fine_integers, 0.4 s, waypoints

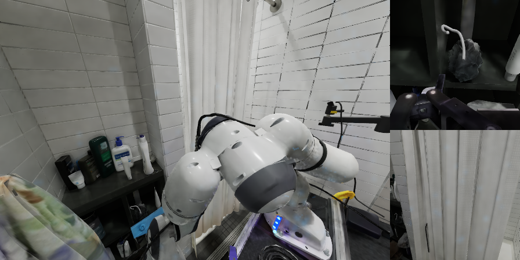R 505 400 -68, 93 -11 -35, -11 -99 1, 88. Camera -9 530 575, 67 -67 -33, -71 -70 -4
50550,40037,-6820,25196,-1297,17502,8780

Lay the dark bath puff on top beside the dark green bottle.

51260,39992,-8126,25244,-1098,17700,8739
